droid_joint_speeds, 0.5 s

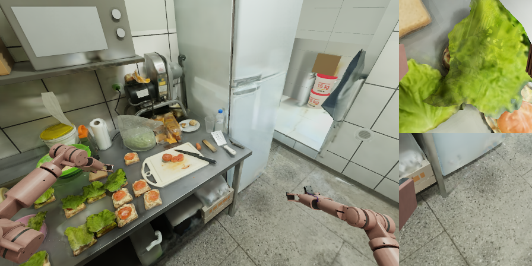R joints -103 83 115 -97 31 45 -16, 570 -463 84, 73 -1 -68, 1 -100 2, 81. L joints -114 -80 93 -73 -11 66 -17, 675 503 134, 50 1 -87, 2 -100 0, 80. Torso joints 298. Base. Camera 54 -1 818, 81 1 -58, 0 -100 -1

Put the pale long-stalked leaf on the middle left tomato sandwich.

[0.00, 0.00, 0.00, 0.00, 0.00, 0.00, 0.00, 0.00, 0.54, 0.05, -0.37, -0.84, 0.07, 0.42, -0.16, 0.20, 0.000, 0.000, 0.000, 0.000]
